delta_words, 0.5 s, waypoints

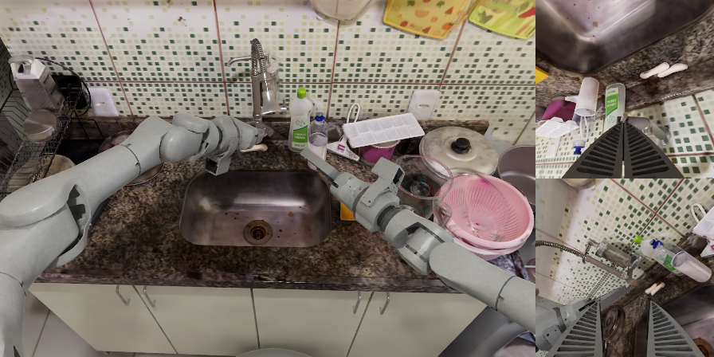R 90 769 655, -53 24 81, 53 84 10, 68. L -43 828 809, 41 64 65, -84 -2 54, 0. Camera 1030, -2 79 62, 100 3 0

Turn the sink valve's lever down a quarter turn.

R right 0 tipaway 0 open 1 L left 40 up 28 near 44 tipaway 2 ccw 2 tipright 2 open 60
